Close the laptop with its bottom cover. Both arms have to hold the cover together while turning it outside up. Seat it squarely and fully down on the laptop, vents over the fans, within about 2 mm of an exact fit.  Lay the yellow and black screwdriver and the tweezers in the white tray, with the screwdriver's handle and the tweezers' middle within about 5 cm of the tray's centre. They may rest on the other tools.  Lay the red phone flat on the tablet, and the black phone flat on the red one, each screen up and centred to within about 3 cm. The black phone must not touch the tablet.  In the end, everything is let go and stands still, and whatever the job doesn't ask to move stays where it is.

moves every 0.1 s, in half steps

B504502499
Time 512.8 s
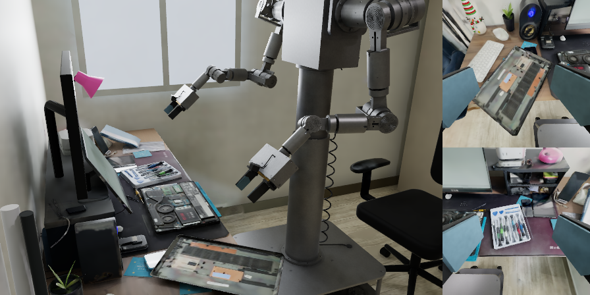C520 R439617695430567476467498594082e547579738 L518628510430566473467502594082e630582546 E500558

L496494501 B509504500
L493494502 B514505500
L496496501 B517507500
L497494501 B518508500
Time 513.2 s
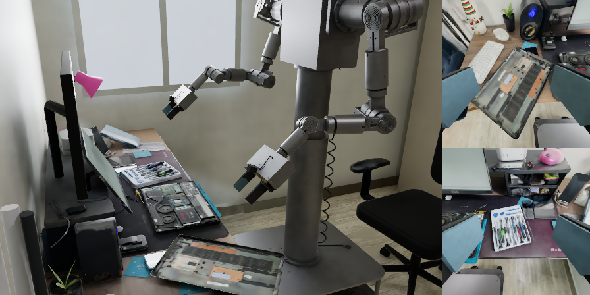C520 R437617693430567476467498594082e544579736 L516628508430566473467503594082e628582544 E500558

L497496501 B518508500
B518508500
B517508500
B517508500
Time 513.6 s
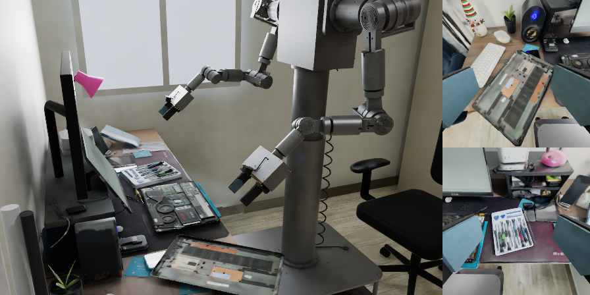C520 R433617690430567476467498594082e541579733 L512628505430566473467503594082e625582541 E500558

B517508500
B518508500
B518508500
B518508500
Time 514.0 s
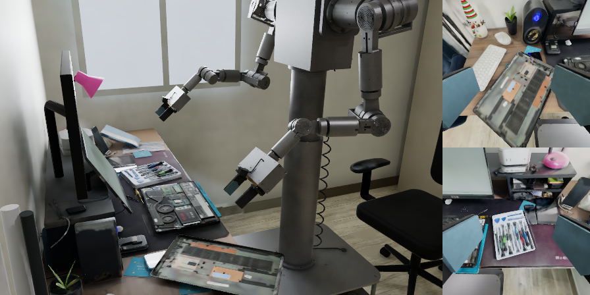C520 R429617686430567476467498594082e537579730 L508628502430566473467503594082e621582538 E500558

B518508500
B518508500
B518508500
B518508500
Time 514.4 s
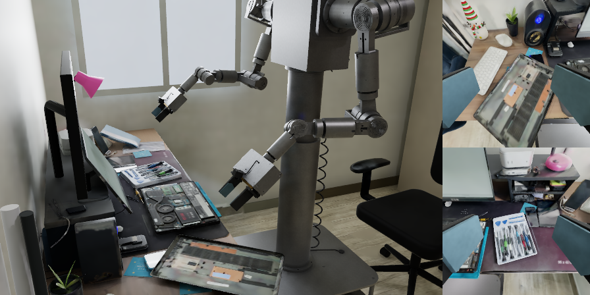C520 R426617683430567476467498594082e534579727 L505628499430566473467503594082e618582535 E500558

B517508499
B517508499
B517508500
B518508500
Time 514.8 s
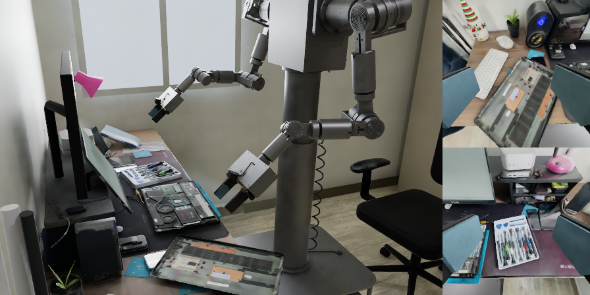C520 R422617680430567476467498594082e530579724 L501628495430566473467503594082e614582531 E500558

B518508500
B518508500
B518508500
B518508500
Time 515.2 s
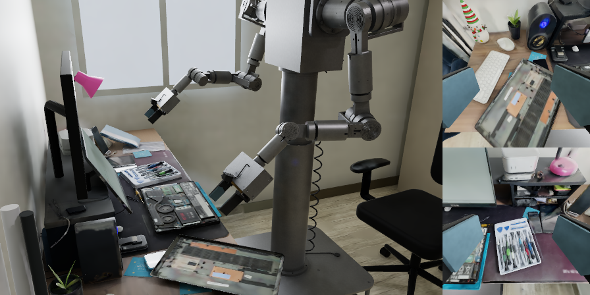C520 R418617677430567476467498594082e526579720 L497628492430566473467503594082e610582528 E500558

B517508500
B517508500
B517508500
B518508500
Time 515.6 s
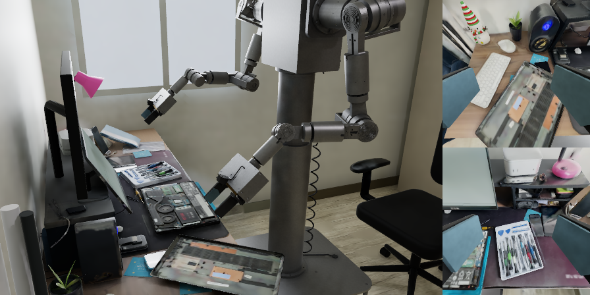C520 R415617674430567476467498594082e523579717 L494628489430566473467503594082e606582525 E500558

B518508500
B518508500
B518508500
B518508500
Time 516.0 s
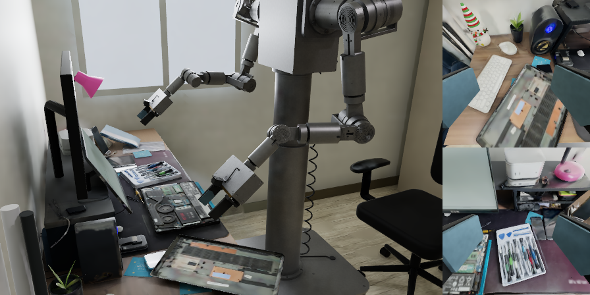C520 R411617670430567476467498594082e519579714 L490628486430566473467503594082e603582522 E500558

B518508500
B518508500
B517508500
B517508500
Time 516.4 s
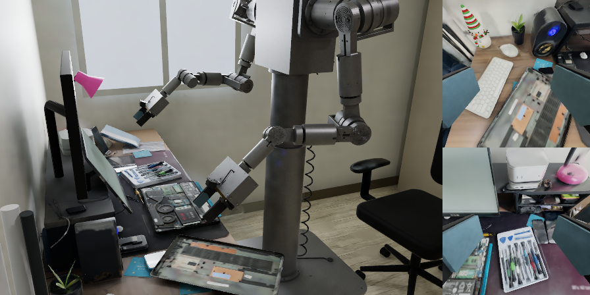C520 R408617667430567476467498594082e515579711 L487628482430566473467503594082e599582519 E500558

B517508499
B518508500
B513506500
B509504500
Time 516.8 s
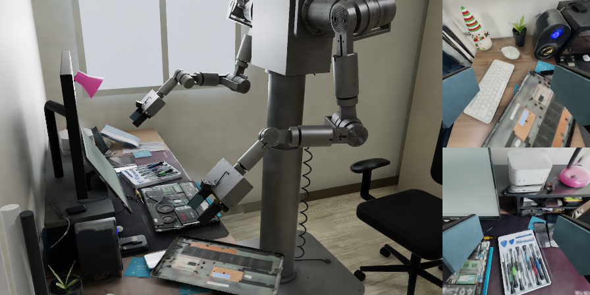C520 R405617664430567476467498594082e512579708 L483628480430566473467503594082e596582516 E500558

hold
hold
hold
hold
R506492500494502494468 L518498504511500504467
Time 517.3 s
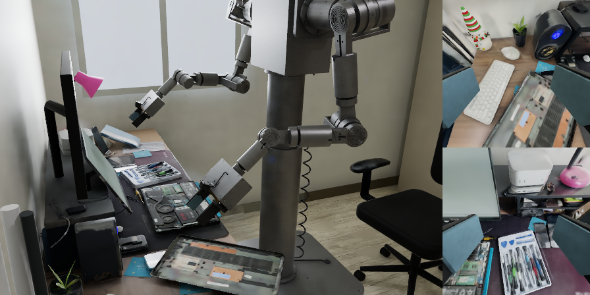C520 R404617664431568476467499594075e511579708 L483627480429566475467500594075e597582514 E500558

R513484500485504488468 L537498509520498509467
R519468500473510480482 L569500514535498515481
R527460501466512471495e468486548 L594500523550498520495
R532446499457516466500e460482558 L611500522554496521500
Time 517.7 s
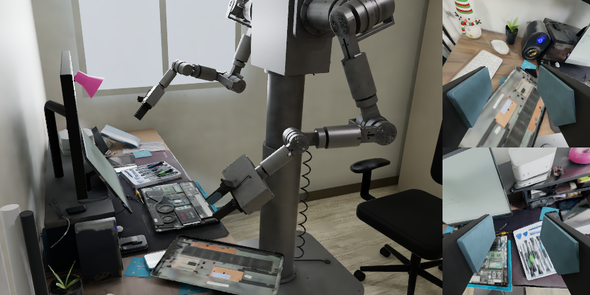C520 R409612663440573467475522594053e508578712 L494626483422562490467473591051e612579508 E500558

R539440505453518460500 L617502524559496521500
R540434501447518458500 L619502525560496521500
R538432501447518458500 L621504523559498521500
R540434501447518458500 L618508527557500520500
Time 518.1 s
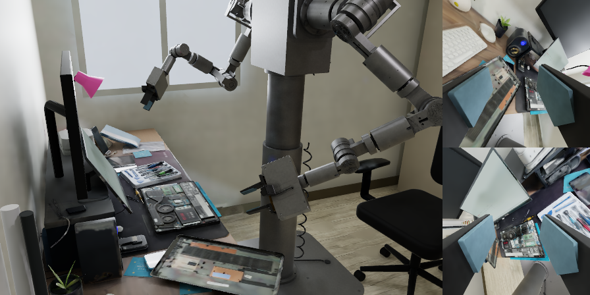C520 R420598663460572443504564577052e503576718 L520624489410541513476426563050e636557483 E500558

R521462501472510477500 L577510516533500509500
R521462501472512477500 L581506518537500511500
R539444499454516463500 L601496525556498522500
R540434501447518458500 L619506529558500521500
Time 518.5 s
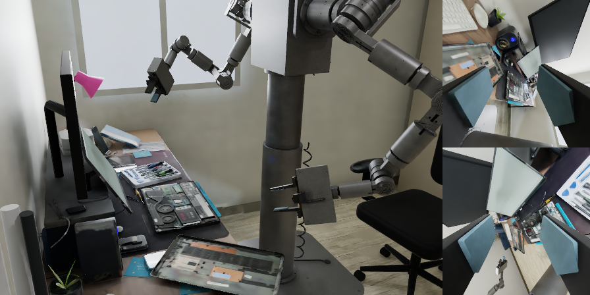C520 R427588663470561426529579554052e503576718 L540624493405522523487406533050e633550472 E500558

R537436503447518458500 L603504526553498519500
R538438501449518459500 L591502524548498519500
R534450501459516465500 L562502518533500514500
R527460501468512472500 L538504513519500507500
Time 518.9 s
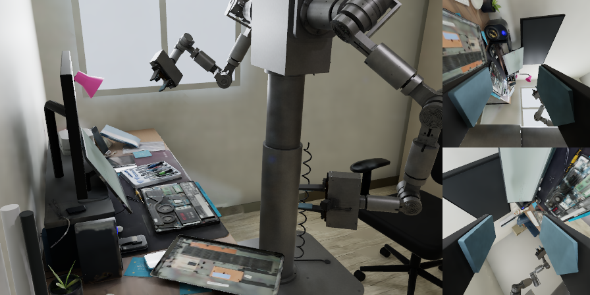C520 R434575663474540412557580520052e506577717 L557624497403503526498400503050e632558479 E500558

R518474502477508481500 L518500504509498503500
R510484501487504489500
R504494499493502495500
hold
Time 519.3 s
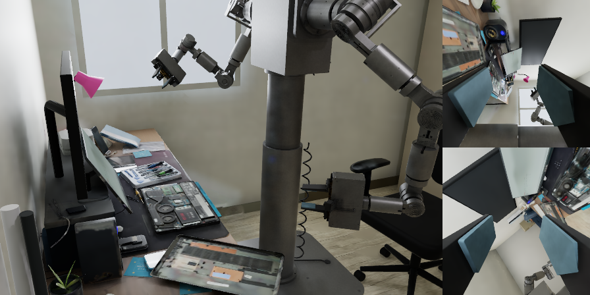C520 R436572663474534410563577511052e508579717 L558624497403501525499400501050e632560481 E500558

hold
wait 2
R500514500e500514500 L500514500e498514499
R500528500e500528500 L498528499e498528499
R500536500e500536500 L498536499e500536500
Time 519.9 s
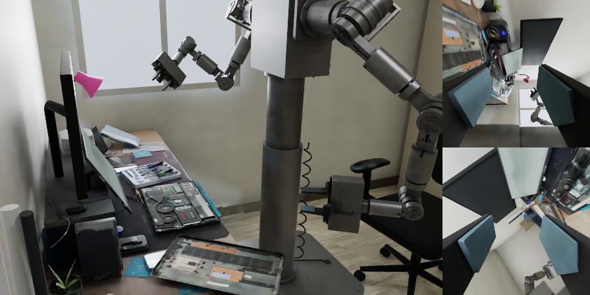C520 R436576663474534410563577511052e508582717 L558627497403501525499400500050e632563481 E500558

R500536500e500536500 L500536500e500536500
R500536500e500536500 L502536501e500536500
R500534500e500536500 L500536500e500536500
R500536500e500536500 L500536500e500536500
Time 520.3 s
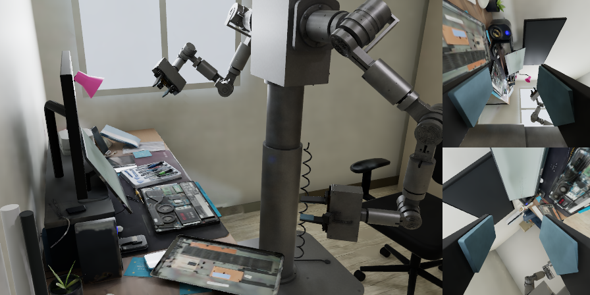C520 R436583663474534410563577511052e508589717 L558634497403501525499400500050e632570481 E500558

R500536500e500536500 L500536500e500536500
R500536500e500536500 L500534500e500536500
R500536500e500536500 L500534500e500536500
R500536500e500536500 L500536500e500536500
